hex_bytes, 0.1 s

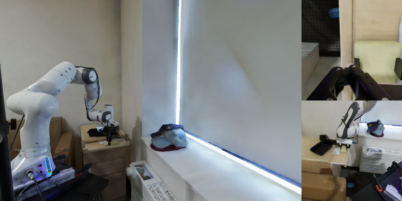R -372 543 1312, -3 100 6, -44 -7 90, 57. Camera 524, 0 12 99, 100 -1 0

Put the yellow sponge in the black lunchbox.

7FF8027E8800808806CE0
